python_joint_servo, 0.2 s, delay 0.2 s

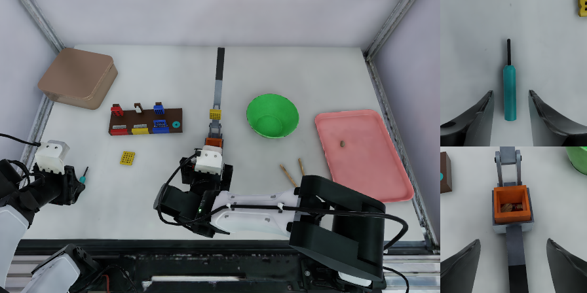R joints 71 115 64 -11 72 60, 270 18 67, 95 -16 -27, -17 -99 0, 69. L joints 36 61 21 -16 30 37, 222 389 40, 69 -12 -71, -17 -98 0, 38. Camera 1 4 715, 44 -2 -90, 0 -100 2
right.servo_j([1.232, 2.008, 1.122, -0.193, 1.258, 1.054])
right.gripper.move(0.069)
left.servo_j([0.633, 1.065, 0.369, -0.284, 0.530, 0.653])
left.gripper.move(0.038)

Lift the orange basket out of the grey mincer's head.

right.servo_j([1.190, 1.981, 1.011, 0.139, 1.202, 0.801])
right.gripper.move(0.068)
left.servo_j([0.633, 1.064, 0.369, -0.284, 0.530, 0.654])
left.gripper.move(0.037)
